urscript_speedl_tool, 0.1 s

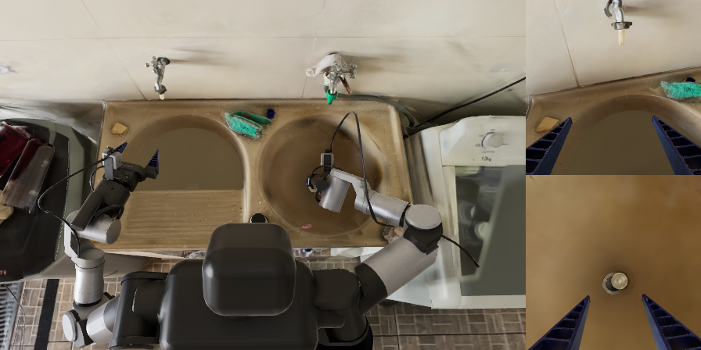R 235 1203 357, 2 90 44, 100 0 -5, 67. L -369 940 379, 24 28 93, 97 -2 -25, 103. Camera 1128, 1 95 30, 100 -1 0

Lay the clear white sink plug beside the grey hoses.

speedl(in_tool([-0.049, 0.003, 0.083, -0.07, -0.05, 0.10]), a=5) # right
rq_move(105) # right
speedl(in_tool([0.000, 0.000, 0.000, 0.00, 0.00, 0.00]), a=5) # left
rq_move(0) # left
